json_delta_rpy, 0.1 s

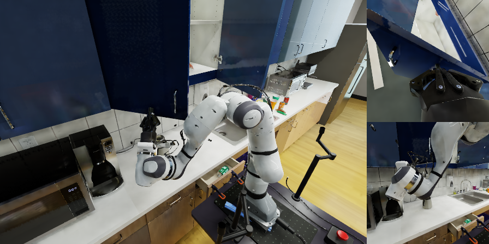R 441 345 606, 56 -48 68, 83 31 -47, 0. Camera -247 695 994, 67 -54 -52, -63 -78 0

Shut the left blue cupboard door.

{"arm": {"position": {"x": 8.8, "y": -11.5, "z": 0.1}, "rotation": {"roll": -0.6, "pitch": -0.1, "yaw": -0.2}}}
